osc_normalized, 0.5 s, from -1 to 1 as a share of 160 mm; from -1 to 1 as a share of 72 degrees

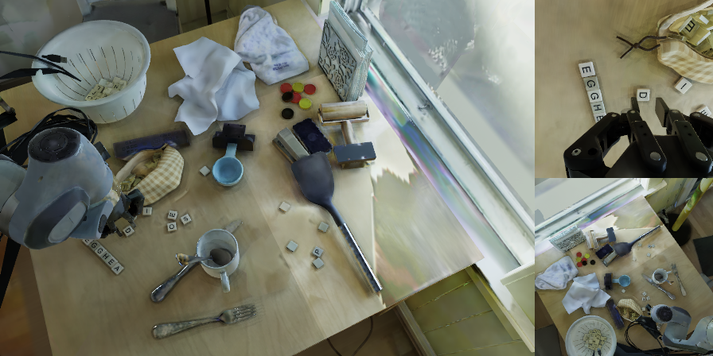R 440 193 39, 0 0 -100, 99 -17 0, 29. Camera 393 -240 897, 35 29 -89, 65 -76 1

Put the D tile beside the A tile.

[0.004, -0.005, -0.086, 0.000, 0.000, 0.000, 0.34]
